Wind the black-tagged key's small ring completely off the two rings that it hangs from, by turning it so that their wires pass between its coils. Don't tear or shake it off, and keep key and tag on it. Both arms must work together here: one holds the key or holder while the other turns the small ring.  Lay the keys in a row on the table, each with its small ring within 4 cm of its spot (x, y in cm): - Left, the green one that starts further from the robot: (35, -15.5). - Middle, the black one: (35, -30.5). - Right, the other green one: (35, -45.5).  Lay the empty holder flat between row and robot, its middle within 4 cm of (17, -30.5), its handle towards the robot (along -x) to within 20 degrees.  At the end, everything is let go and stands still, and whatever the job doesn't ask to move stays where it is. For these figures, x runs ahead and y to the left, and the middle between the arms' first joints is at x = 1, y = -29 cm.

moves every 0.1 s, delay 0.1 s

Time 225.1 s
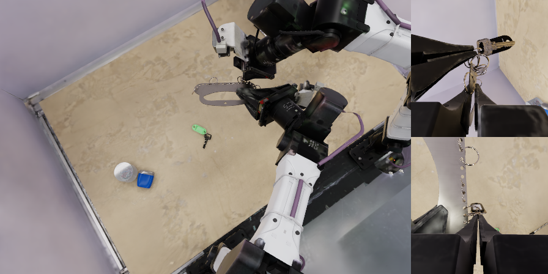C576 R525645327444583504502497600002 L523643318448535578503592460005

R501492511505502502498 L499503498
R501492511505502502498 L499503498
R501492511505502502498 L499503498
R501492511505502502498 L499503498
R501492511505502502498 L499503498
R501492511505502502498 L499503498
R501492511505502502498 L499503498
R501492511505502502498 L498501499497504507496
R501492511505502502498 L496498499496509512496
R501492511505502502498 L496496499495514517496
R502493511504502501498 L497494499495516520496
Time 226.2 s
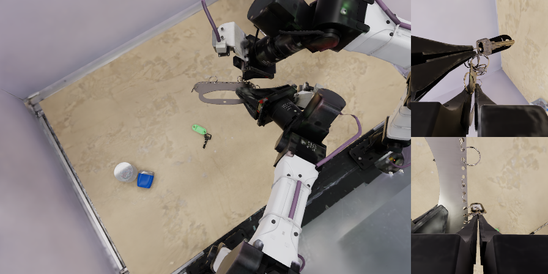C576 R525645327444583504502497600002 L523643319450535579498591459005

R502492511504502501498 L498491499494516522496
R502493511505502501498 L499489499494516523496
R502492511505502501498 L498492499497510518496
R502492511505502501498 L498495498499504512496
